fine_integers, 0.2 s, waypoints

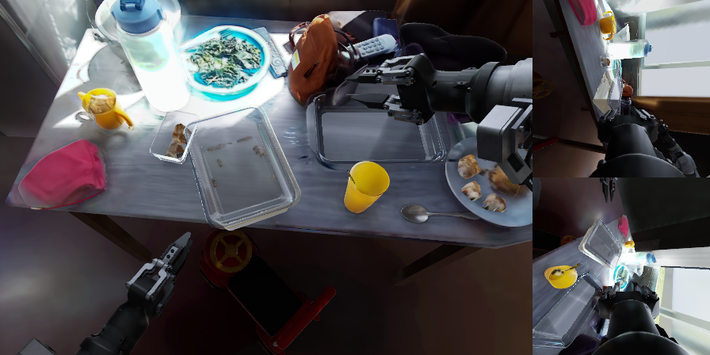R 627 -169 292, 47 69 -54, 30 45 84, 33. L 400 76 166, 91 -35 -21, 20 -7 98, 26. Camera 259 -68 697, 45 5 -89, 9 -100 -1
62677,-16909,29242,7406,24248,13163,3309,40004,7584,16634,15368,10570,8518,2582

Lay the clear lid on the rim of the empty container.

done
